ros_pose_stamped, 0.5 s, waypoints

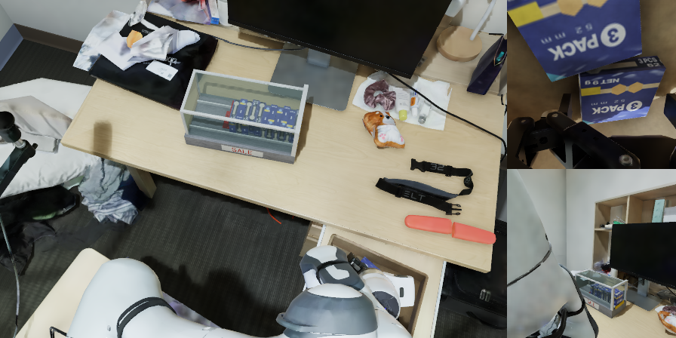R 400 -394 -51, 43 -2 -90, 36 92 16, 88. Camera 49 -212 1122, 39 17 -90, 40 -92 0
pose: {position: {x: 0.3997, y: -0.3944, z: -0.0511}, orientation: {x: 0.196, y: 0.955, z: 0.037, w: 0.218}}
gripper: {position: 0.0876}

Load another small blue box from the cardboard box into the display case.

pose: {position: {x: 0.3997, y: -0.3944, z: -0.0511}, orientation: {x: 0.195, y: 0.955, z: 0.030, w: 0.220}}
gripper: {position: 0.0696}
